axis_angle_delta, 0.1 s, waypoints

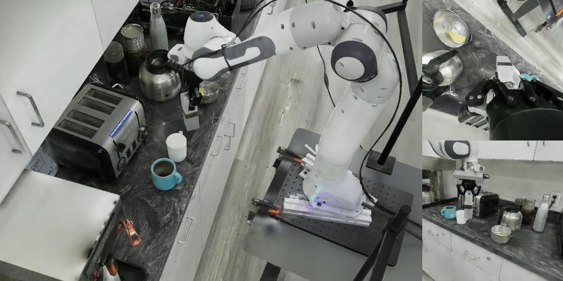R 512 34 194, 10 11 -99, -69 72 1, 47. Camera -20 952 1315, 27 -56 -78, -90 -44 0

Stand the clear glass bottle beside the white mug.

position: 0.0 0.3 -3.4; rotation: 0.21 -0.54 -0.82 3.5; gripper: 0.6
